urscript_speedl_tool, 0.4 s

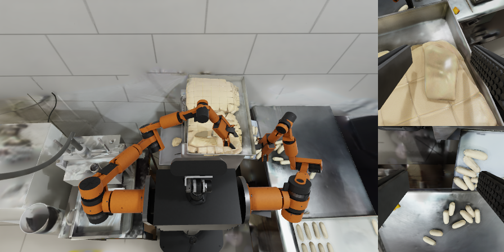R 416 1139 467, -2 100 4, -3 -4 100, 72. L 257 1022 486, 58 79 -19, -32 1 -95, 65. Camera 1492, 1 87 50, 100 -1 0

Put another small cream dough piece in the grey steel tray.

speedl(in_tool([0.000, 0.000, 0.000, 0.00, 0.00, 0.00]), a=5) # right
rq_move(1) # right
speedl(in_tool([-0.033, -0.002, 0.027, -0.01, 0.00, 0.04]), a=5) # left
rq_move(30) # left
